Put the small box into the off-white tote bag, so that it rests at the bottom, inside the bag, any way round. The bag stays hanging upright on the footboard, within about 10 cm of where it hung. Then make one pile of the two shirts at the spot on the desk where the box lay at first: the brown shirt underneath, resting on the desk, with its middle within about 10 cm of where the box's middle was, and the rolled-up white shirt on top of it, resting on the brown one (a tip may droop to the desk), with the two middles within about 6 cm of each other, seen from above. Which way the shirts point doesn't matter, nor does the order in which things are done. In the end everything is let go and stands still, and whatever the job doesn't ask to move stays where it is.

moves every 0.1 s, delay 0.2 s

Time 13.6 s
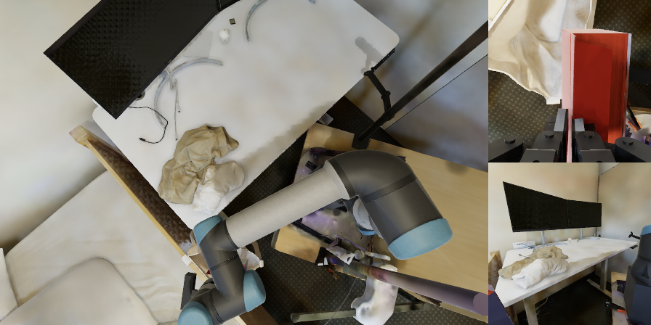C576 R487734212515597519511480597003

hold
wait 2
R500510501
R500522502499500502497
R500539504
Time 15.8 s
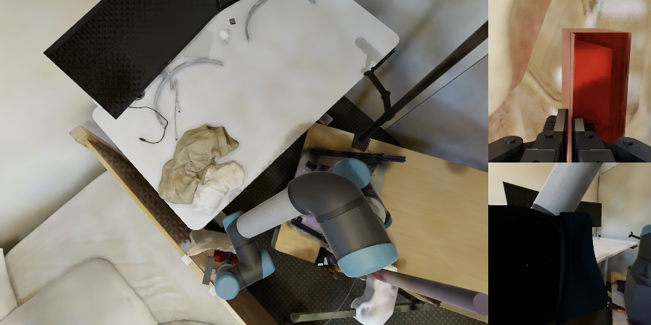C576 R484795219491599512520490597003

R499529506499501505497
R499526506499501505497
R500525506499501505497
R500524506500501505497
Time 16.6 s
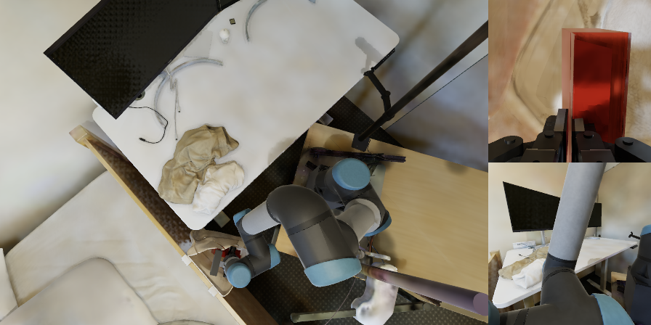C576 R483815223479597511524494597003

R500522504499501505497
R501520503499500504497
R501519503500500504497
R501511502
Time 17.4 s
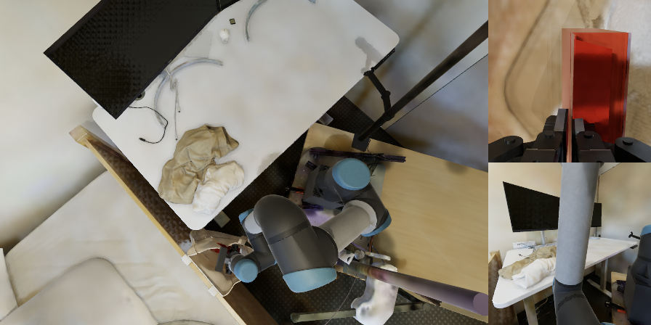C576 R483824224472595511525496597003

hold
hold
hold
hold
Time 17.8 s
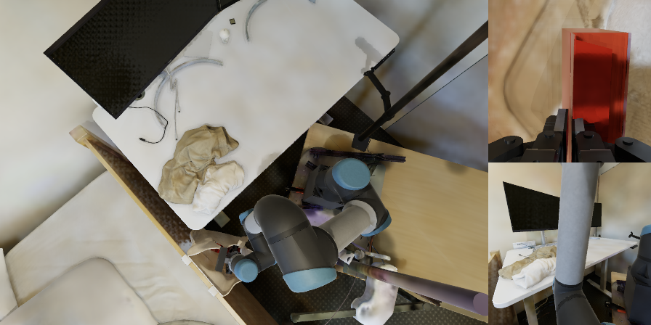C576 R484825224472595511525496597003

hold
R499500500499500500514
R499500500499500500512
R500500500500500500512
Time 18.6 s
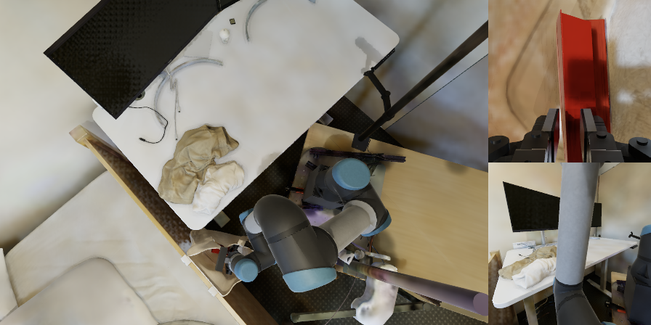C576 R484825224472595511525496597015

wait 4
R500490498500500498500
R500480497500500496500
R499469496500500494500
R499466496501499493500
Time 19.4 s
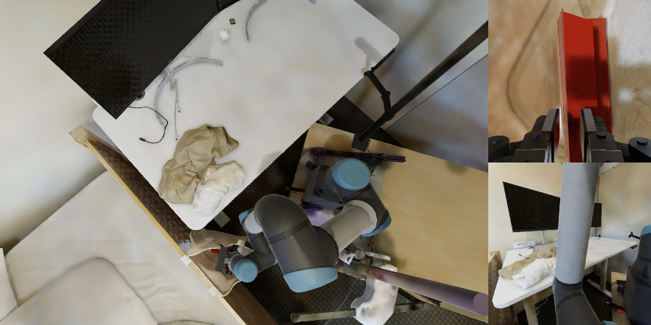C576 R484820223475596511525495597015

R500462495501499492500
R500460494501499492500
R501456492501499492500
R501453491501498491500
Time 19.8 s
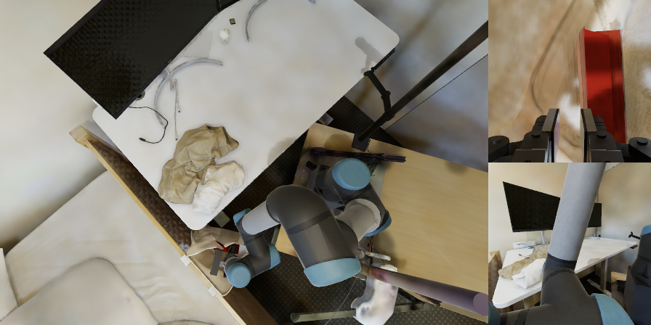C576 R484809222484598512523492597015

R502449490501498491500
R502446489500498490500
R501442490500499492500
R501439492499500492500
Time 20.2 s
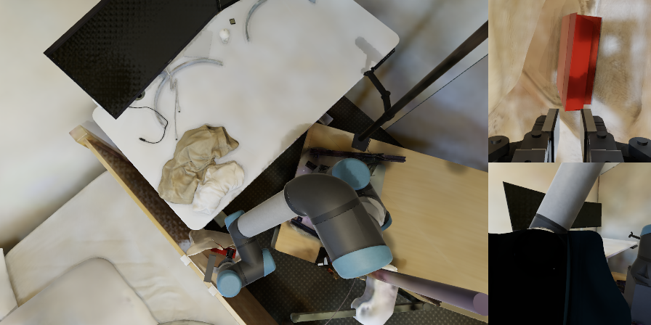C576 R485791219495599513520488597015

R499436497499502494500
R499434499499504495500
R498436501499505496500
R498440501499505497500
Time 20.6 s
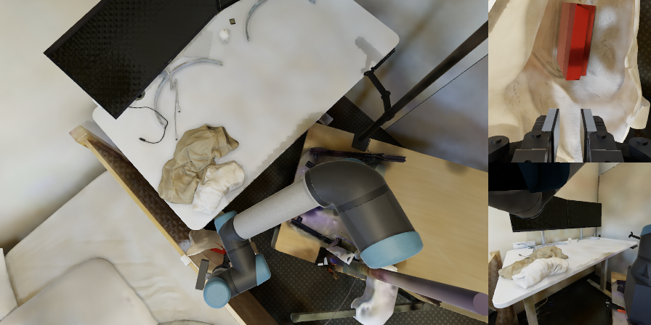C576 R484769217504599512520487597015

R498454501498504497500
R499467500499503498500
R500484500
R500493500
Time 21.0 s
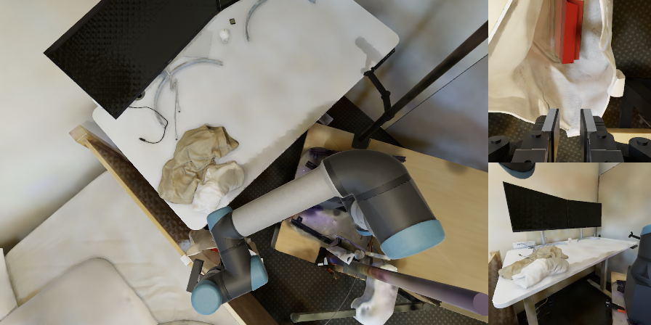C576 R484750217508599511525488596015

hold
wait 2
R498492508499502501500
R495484516498505502500
R491469530497509503500
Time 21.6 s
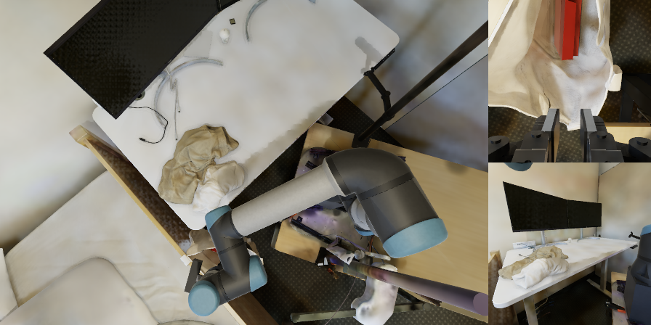C576 R484749218508599510526488596015

R488461539496511504500
R487455550495513505500
R486455555495515505500
R487463562496517504500
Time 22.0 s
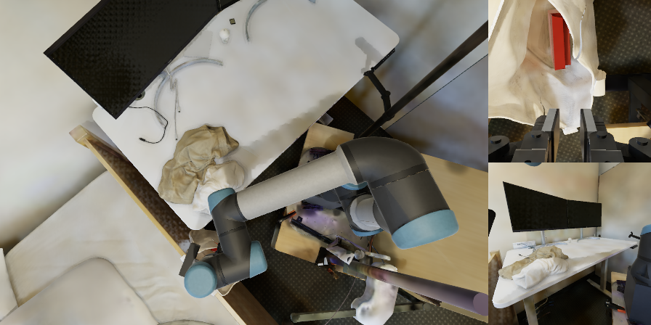C576 R479734233503600504541495591015

R486471566497519503500
R488485571498520502505
R489493572499522501505
R491501574500522500508
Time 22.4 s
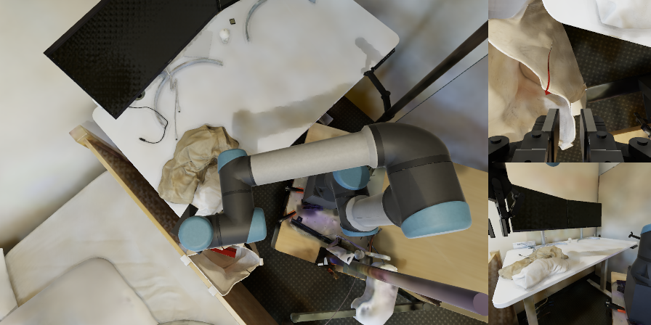C576 R474724254500600500558500581015

R490503574500522499500
R491504574500521499506
R491505574500522500500
R491505574500522500506
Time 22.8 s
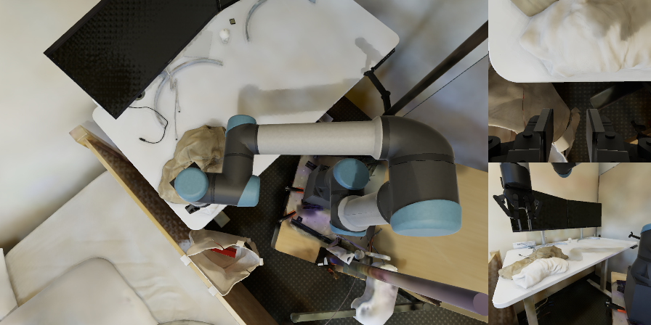C576 R471724281500600500578500562023

R490505575500522500500
R490505575500522499506
R490505575500522500500
R490505569500521500505
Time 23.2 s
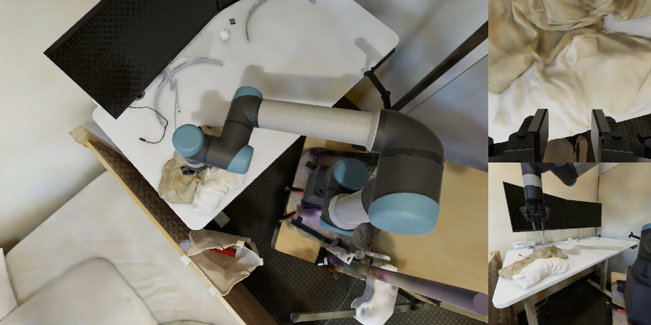C576 R468725308500600500592500538029

R491504565500519500500
R493504549500514499500
R495503537500510500500
R497503517500505500500
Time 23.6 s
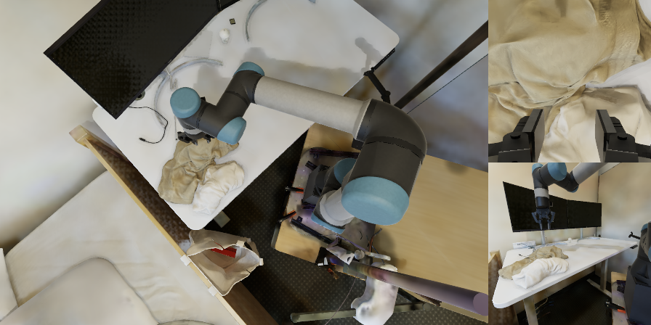C576 R464726331500600500599500515034

R498502508
hold
hold
hold
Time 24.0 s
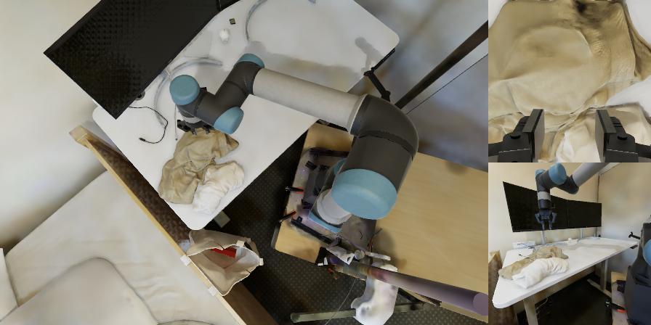C576 R464727336500600500599500511034

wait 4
R501509499
R501519499
R502535498
R502544498
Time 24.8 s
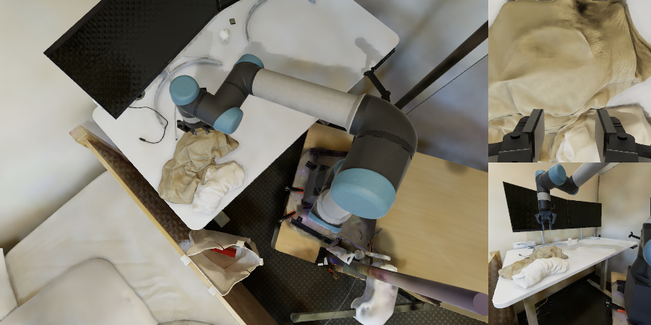C576 R464731336500600500599500511034

R503549498
R503547498499501500500
R502539498
R501532499
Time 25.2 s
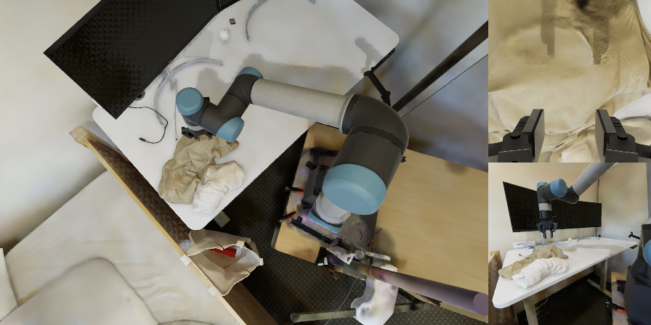C576 R464745335500600500599500510034

R501525500
R501522499
R501513499
R501506499
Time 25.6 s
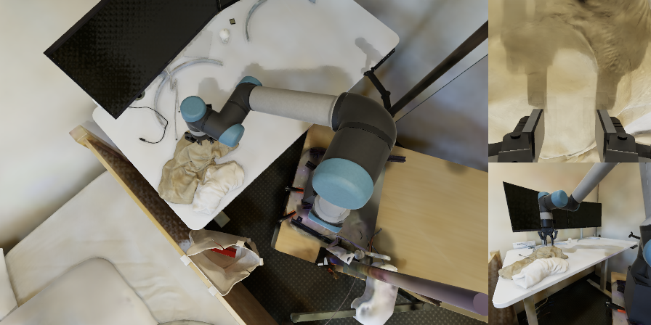C576 R464755335500600500600501510034

hold
hold
hold
R500501500
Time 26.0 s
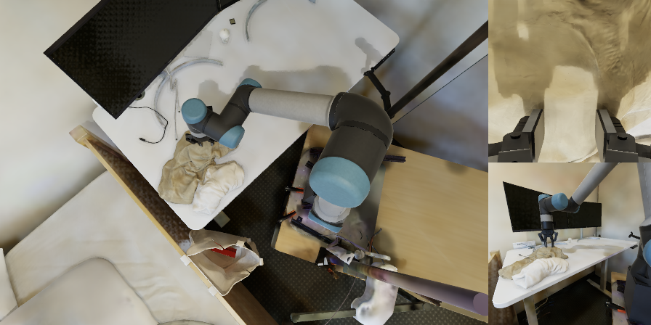C576 R465757335500600500600500510034

R500502500
R500503500
R500503500
R500503500
R500504500
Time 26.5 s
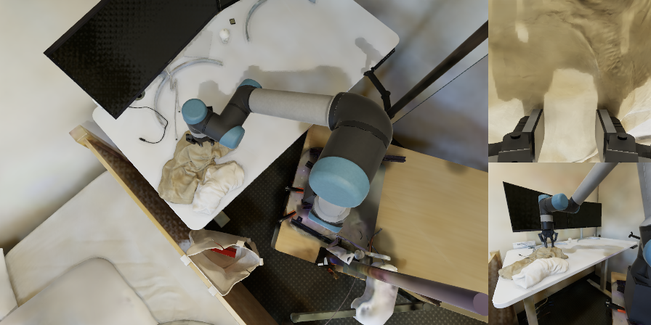C576 R465758335500600500600500510034

R500504500
R500504500
R500503500
R501504500
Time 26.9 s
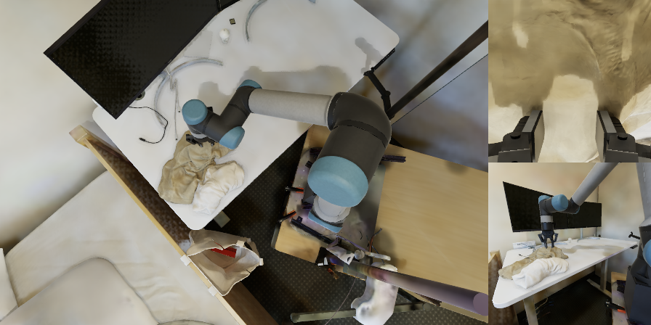C576 R465759335500600500600501510034

R501504500
R500500500
R500500500
R501499500
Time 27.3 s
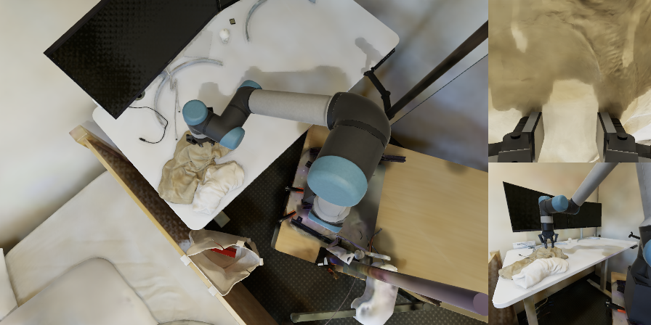C576 R465759335499600500600501510034

hold
hold
R500500500500500500466
R500500500500500500466
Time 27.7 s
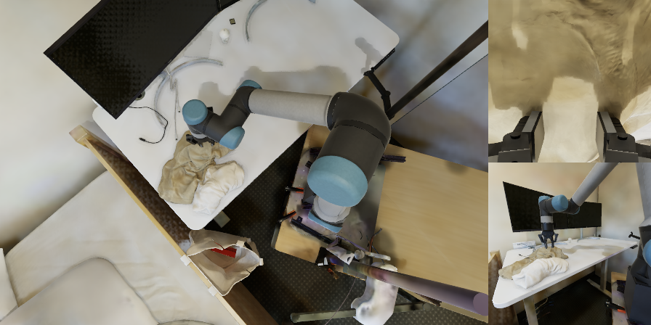C576 R465759335500600500600500510033

R500500500500500500467
R500500500500500499482
R500500500500500499490
R500500500500500500490
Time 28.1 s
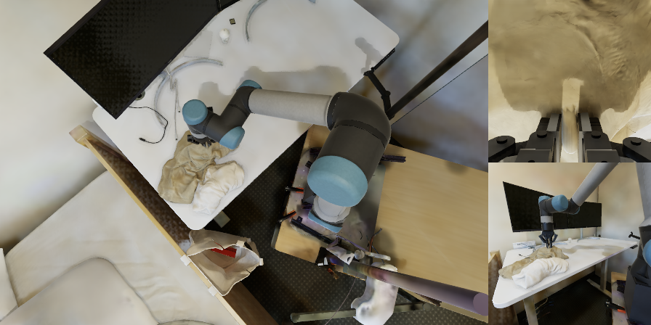C576 R465759335500600500600500510010

R500501500500500500490
hold
hold
hold
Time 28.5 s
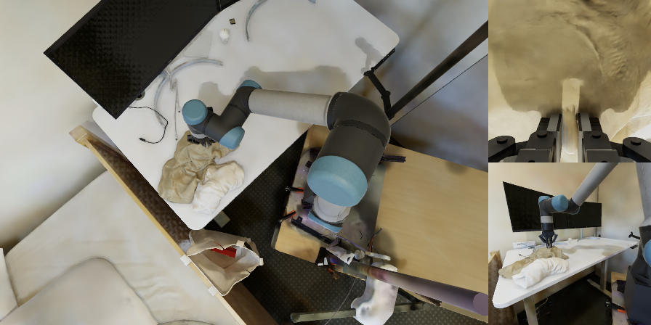C576 R465759335500600500600500510010

hold
R501492502
R502485504
R508482516
R513486528
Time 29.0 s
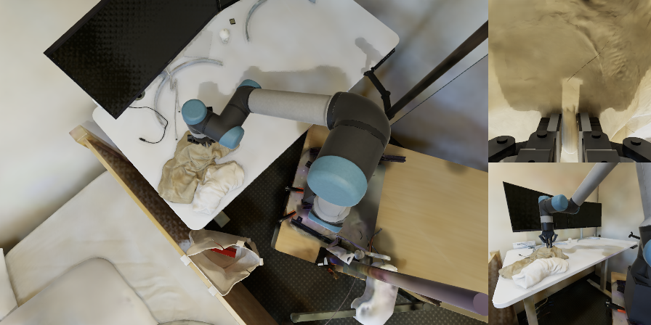C576 R465757335500600499600500510010

R518490540
R520494544
R521495546
R522496546
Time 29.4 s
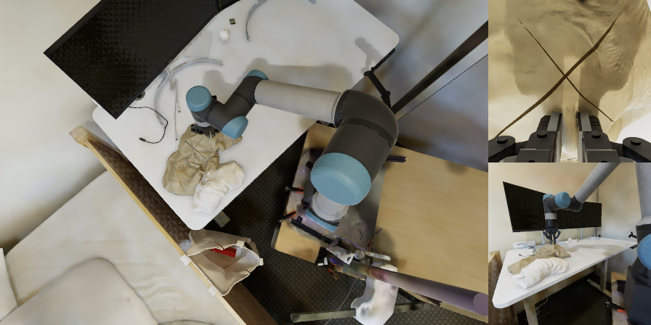C576 R471753347500600499600500510010

R524495545
R527496546
R532496546
R536497546501501501490
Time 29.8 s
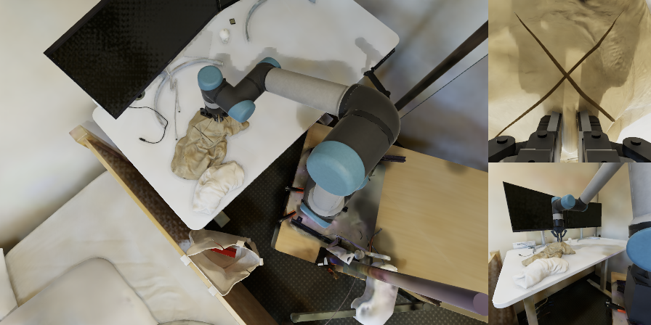C576 R481753366500600499600500510010

R543497544501502501490
R547497543
R554498540500503500490
R558499538500503500490
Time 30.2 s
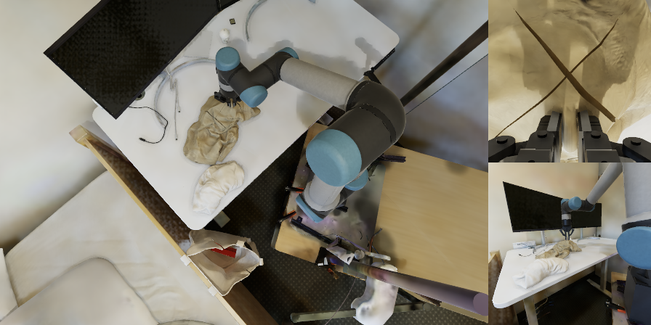C576 R494752380500600500600500508010

R562500536500504500490
R562500536501503500490
R562499536501503500490
R562500535501503500490
